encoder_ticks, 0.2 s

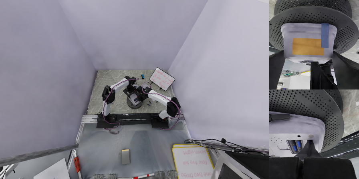R joints 47 87 63 -55 2 98, 190 -59 112, 16 12 -98, -76 -62 -20, 0. L joints -40 118 102 -76 10 -80, 250 14 118, -15 -11 -98, 64 -77 -1, 85. Camera -160 12 972, 50 -3 -87, 1 -100 3
2585,3041,2769,1424,2076,3159,0,1596,3391,3204,1178,2162,1142,85

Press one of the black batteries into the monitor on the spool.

2578,3027,2794,1385,2074,3158,14,1601,3421,3181,1188,2131,1137,44
